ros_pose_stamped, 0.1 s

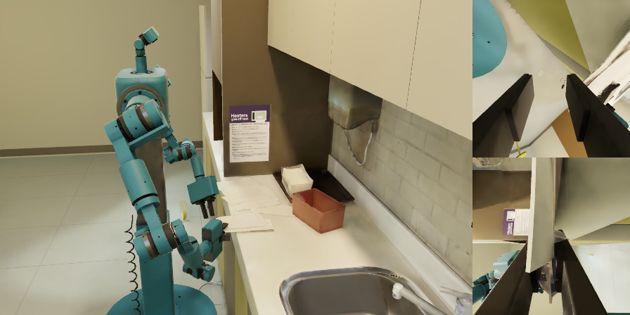R 300 -207 7, 53 85 0, 0 0 -100, 10. L 244 -81 4, 16 -59 -79, 69 -51 52, 30. Camera 125 -1769 884, 13 93 -34, 99 -14 0
right_pose: {position: {x: 0.3002, y: -0.2066, z: 0.0074}, orientation: {x: -0.679, y: 0.194, z: -0.196, w: 0.681}}
right_gripper: {position: 0.0098}
left_pose: {position: {x: 0.2444, y: -0.0811, z: 0.0037}, orientation: {x: 0.867, y: 0.379, z: -0.046, w: 0.320}}
left_gripper: {position: 0.0297}

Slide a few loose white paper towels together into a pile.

right_pose: {position: {x: 0.2983, y: -0.2072, z: 0.0056}, orientation: {x: -0.679, y: 0.194, z: -0.194, w: 0.681}}
right_gripper: {position: 0.0084}
left_pose: {position: {x: 0.2460, y: -0.0768, z: 0.0043}, orientation: {x: 0.860, y: 0.366, z: -0.034, w: 0.354}}
left_gripper: {position: 0.0697}
